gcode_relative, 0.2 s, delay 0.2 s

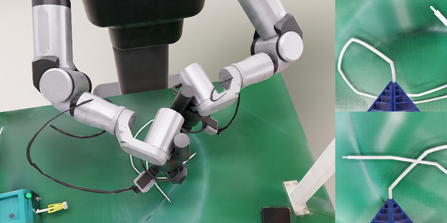R 374 7 36, -3 5 -100, -85 -53 0, 3. L 260 24 46, -7 -22 -97, 95 -31 0, 3. Camera 804 -78 1123, -50 9 -86, 17 99 0

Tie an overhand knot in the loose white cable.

T1 G91 G1 X-4.4 Y-4.3 Z-10.8 A0.1 B-0.1 C3.7 S0.0
T2 G91 G1 X5.7 Y8.5 Z6.5 A0.0 B0.1 C8.6 S0.0
